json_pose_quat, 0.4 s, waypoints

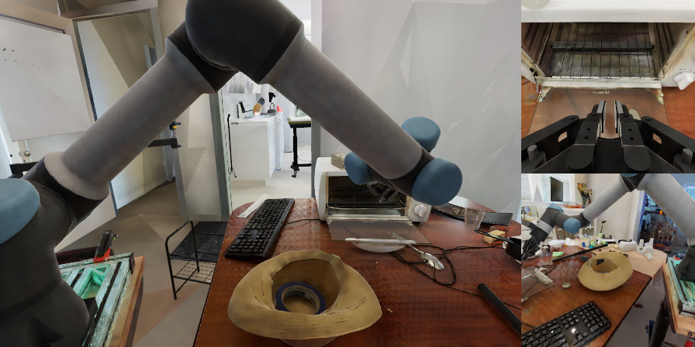R 800 244 152, 25 60 -76, 92 -39 0, 12. Camera 269 -379 455, 23 93 -28, 97 -25 -5
{"arm": {"position": [0.800, 0.244, 0.152], "rotation": [0.192, -0.781, -0.519, -0.291], "gripper": 0.012}}

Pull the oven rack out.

{"arm": {"position": [0.840, 0.305, 0.126], "rotation": [0.158, -0.799, -0.530, -0.238]}}
